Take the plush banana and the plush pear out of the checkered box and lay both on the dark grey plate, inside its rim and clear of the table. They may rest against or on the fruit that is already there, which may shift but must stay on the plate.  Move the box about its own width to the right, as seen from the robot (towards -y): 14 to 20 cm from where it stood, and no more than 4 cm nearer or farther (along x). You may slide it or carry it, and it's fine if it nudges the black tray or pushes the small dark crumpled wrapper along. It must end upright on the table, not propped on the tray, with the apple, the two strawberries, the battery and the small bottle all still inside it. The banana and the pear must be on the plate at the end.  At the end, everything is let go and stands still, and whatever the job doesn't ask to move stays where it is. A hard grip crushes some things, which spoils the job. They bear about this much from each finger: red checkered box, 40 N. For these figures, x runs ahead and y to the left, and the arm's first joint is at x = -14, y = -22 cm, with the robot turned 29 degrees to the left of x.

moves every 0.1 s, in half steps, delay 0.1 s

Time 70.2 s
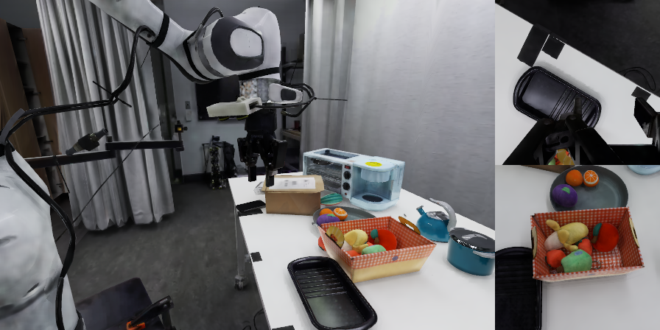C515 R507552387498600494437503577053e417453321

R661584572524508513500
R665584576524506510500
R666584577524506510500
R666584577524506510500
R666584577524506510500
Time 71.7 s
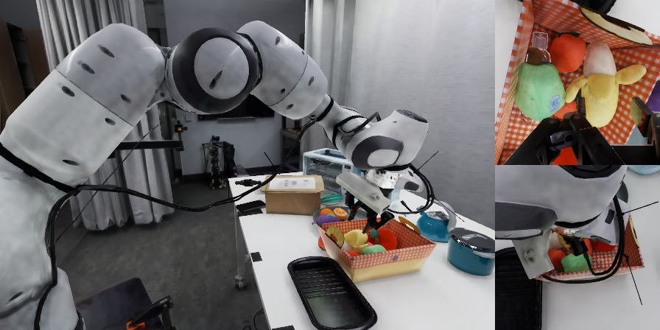C515 R577598417487594532451466581050e481494353

R513488513506496503500
R507488510506498503500
R504490507504498504500
R504494504
R503498503
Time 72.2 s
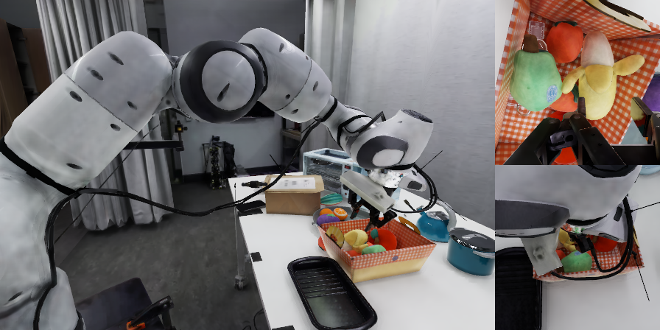C515 R580597419486593534451464579050e483497353

hold
hold
hold
hold
hold
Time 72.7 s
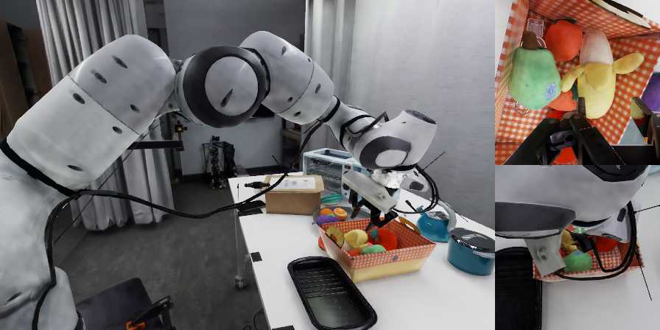C515 R580597420485593535451463579050e484499353

hold
R497522500
R497544500
R494560506500498500500
R494568511
R498562516
R503552517
R504542518500502494500
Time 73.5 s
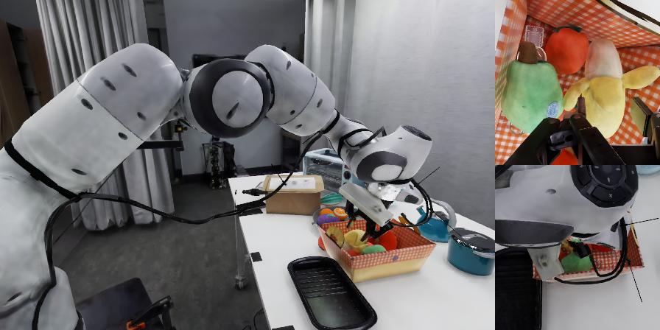C515 R578607421483592534451462578050e486503354

R507538518500502494500
R507526516500502494500
R508518511500502494500
R503510503500502494460
R500504497500502494460
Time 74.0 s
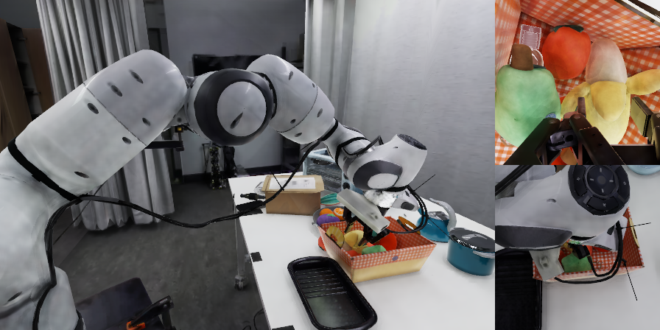C515 R577611422483592534450462578050e487505355

R499504496500502494460
R497504497499502496463
R497504494499502496470
R497504494499502496474
R497504494499502496474
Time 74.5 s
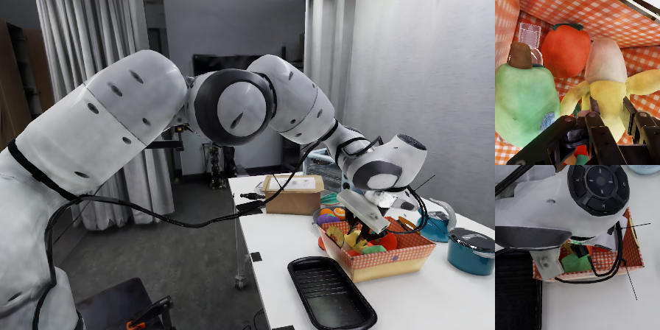C515 R577611423483592535450461578027e487505355

R497504494499502496474
R497502494
R496500496
R496500496
R499500496
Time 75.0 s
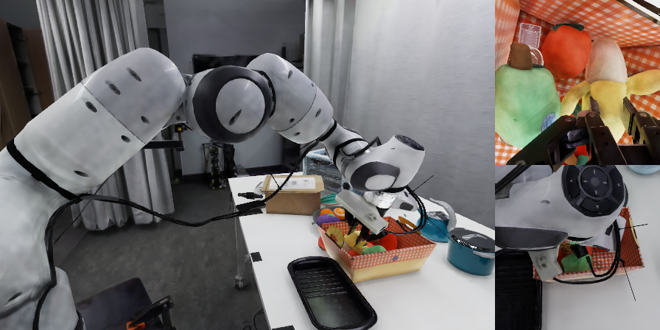C515 R577612423485592535450462578027e486504355

R499500496
R499502496
R499502496
R499502496
R499502496
R499502496
hold
R497480497
R494458497
R496418493501506501490
R497384491504514504490
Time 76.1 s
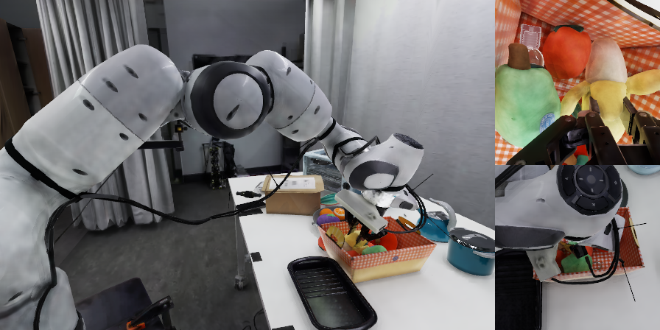C515 R577610422486593535450463579027e485502355

R501346501508528506490
R503322511511540509490
R508356537517558511490
R510398558523572514490
R518452584525582517490
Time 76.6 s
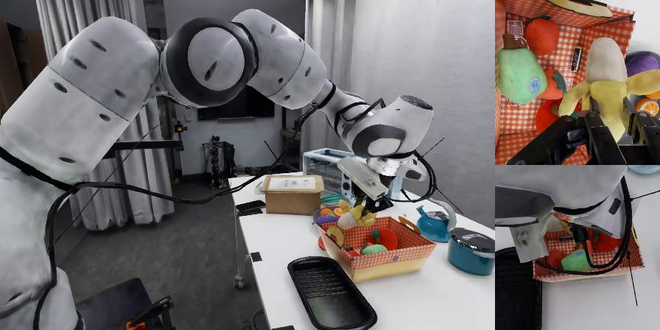C515 R580586423492590542468458585026e480491352

R526488603527586516490
R533504619525588514490
R537506626525588514490
R543506629528588514490
R549506629530590516490
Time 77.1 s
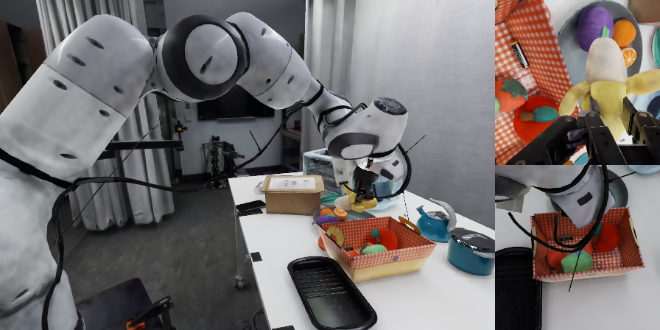C515 R585583439512583554516444582026e476490357

R556506630531590514490
R563504635531590514490
R566510635532590513490
R564520633532590513490
R563550615532588510490
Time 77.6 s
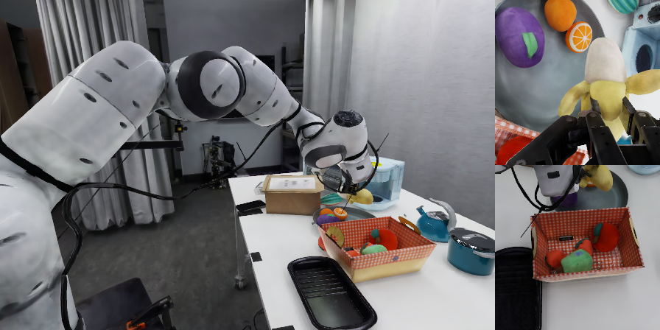C515 R591585456533578554555438556025e474498369

R560578598532586507490
R550606574527568504490
R541624558521550502490
R529612547517528500490
R524592538514514497490
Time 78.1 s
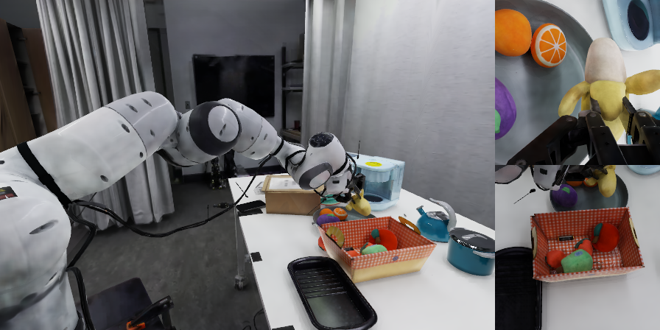C515 R598601467553574541577438512025e471523383

R517566534514506497490
R513546533513504499490
R511524528513502499490
R508510528510502499490
R503502520511502500524
